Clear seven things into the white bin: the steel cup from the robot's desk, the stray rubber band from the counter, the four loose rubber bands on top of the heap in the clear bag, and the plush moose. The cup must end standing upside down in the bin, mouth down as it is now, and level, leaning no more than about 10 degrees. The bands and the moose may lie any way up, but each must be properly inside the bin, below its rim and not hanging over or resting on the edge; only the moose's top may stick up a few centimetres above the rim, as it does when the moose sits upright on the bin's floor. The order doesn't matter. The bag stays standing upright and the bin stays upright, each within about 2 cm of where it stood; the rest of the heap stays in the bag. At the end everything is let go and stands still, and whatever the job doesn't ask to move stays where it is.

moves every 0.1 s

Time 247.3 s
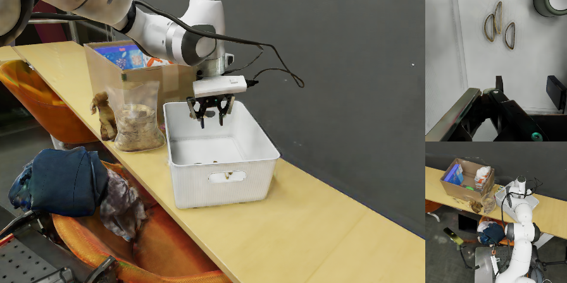C532 R499603430508599509403509479055e426507330

R452441510498496504500
R447447514499490505500
R446458515499487505500
R450468514499486505500
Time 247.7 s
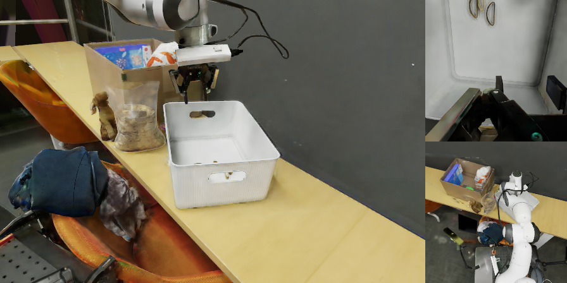C532 R486585436505599511404508473055e420497328

R453475513499486505500
R467485507499489504500
R468486508499490504500
R466485510500490504500
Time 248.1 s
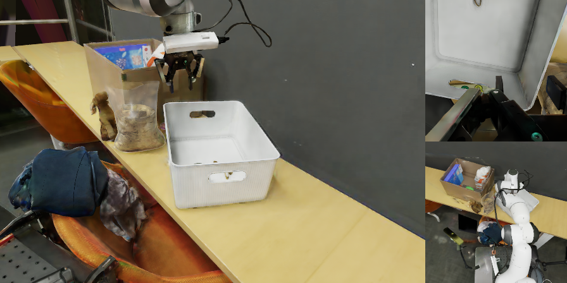C532 R475579440501599512407506463055e417494328

R460482513500489504500
R467485509499491504500
R465485510499490504500
R463485512500489504500
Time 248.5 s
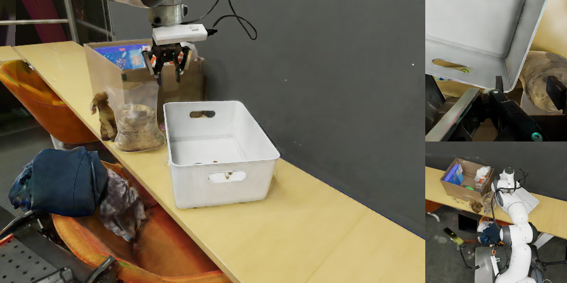C532 R464574445498599513411504454055e414492328

R459485515500487504500
R468488511500490504500
R467489512500489504500
R465489513500487504500
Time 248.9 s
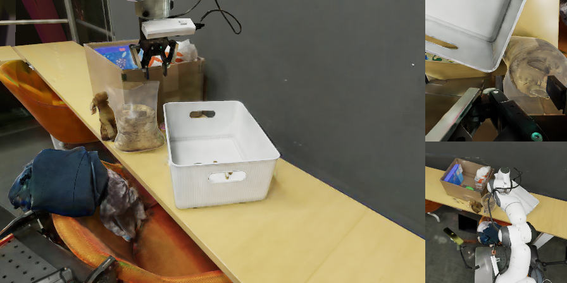C532 R454571449494599515417503445055e412491329

R460489516500485505500
R469491513500489504500
R468493516501489504500
R466497518501488504500
